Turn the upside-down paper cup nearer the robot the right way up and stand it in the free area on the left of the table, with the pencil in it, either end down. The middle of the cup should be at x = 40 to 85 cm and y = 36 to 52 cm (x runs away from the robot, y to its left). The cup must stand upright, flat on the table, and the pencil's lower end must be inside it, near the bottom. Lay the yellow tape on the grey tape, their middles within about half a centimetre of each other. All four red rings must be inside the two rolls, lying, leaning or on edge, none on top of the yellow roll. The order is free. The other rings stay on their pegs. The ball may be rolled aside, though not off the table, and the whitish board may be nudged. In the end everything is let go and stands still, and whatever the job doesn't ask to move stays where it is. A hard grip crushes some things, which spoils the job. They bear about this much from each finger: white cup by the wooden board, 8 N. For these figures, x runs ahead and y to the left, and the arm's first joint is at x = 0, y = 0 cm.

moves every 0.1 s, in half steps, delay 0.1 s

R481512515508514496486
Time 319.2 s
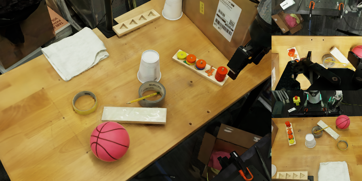C556 R561649358487599496422487439083e618589251

R464524528514528495486
R448536541523542491489
R443544547525548489500
R445546551527550487500
R451546553527550487500
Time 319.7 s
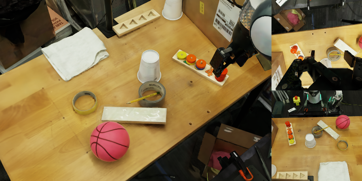C556 R552653363490599507412494453069e614588251

R453544555529552488500
R453542555529552488500
R453542555529552488500
R451542557529552488500
R451542557529550488500
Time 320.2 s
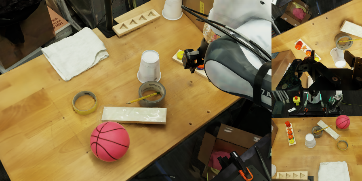C556 R542660370500597523402505480070e605585252

R449542559529550490500
R447538559527550489500
R442534563527550491500
R438532565527550491500
R434532568527550491500
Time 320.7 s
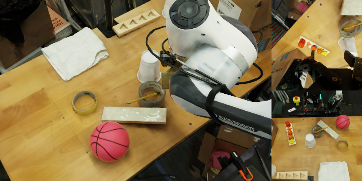C556 R532670378519590538402513516070e590582261

R430534568526550493500
R430534566526550493500
R432534564524552493500
R430532564524552493500
R428534564522552495500
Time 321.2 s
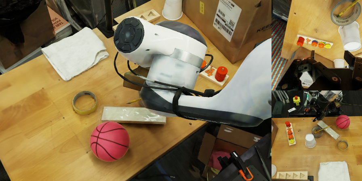C556 R522677387537581546412513547070e578580280

R424538566522552495500
R424540566522552497500
R428542560518548497500
R437538549514540499500
R448532541512534499500
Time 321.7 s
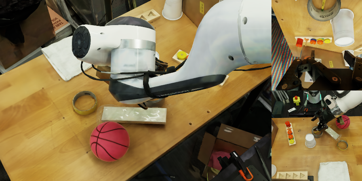C556 R512682396554571545430507571070e572586311

R458524536512530497500
R464514530512526497500
R471508524510522497500
R475504523508518496500
R479502521508516496500
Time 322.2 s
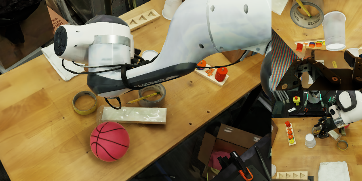C556 R505688400561568541442503581070e564596326

R479502519508516496500
R485500515506512496500
R485500515506512496500
R487500515506512496500
R489498513506510496500
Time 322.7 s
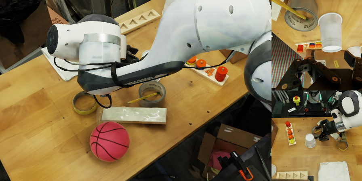C556 R503689402564566539448501585070e560600329

R491496510504506496500
R496494508
R498492508
R498490508
R500490508
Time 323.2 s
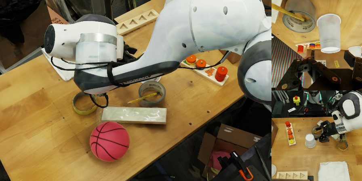C556 R502690403565566538449501586070e558602330

R498494504
R498498502
hold
hold
hold
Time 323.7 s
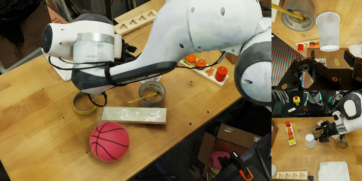C556 R502689404567564538450500587070e557603331

hold
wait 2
R515514511
R529530524
R540544534
R546556539
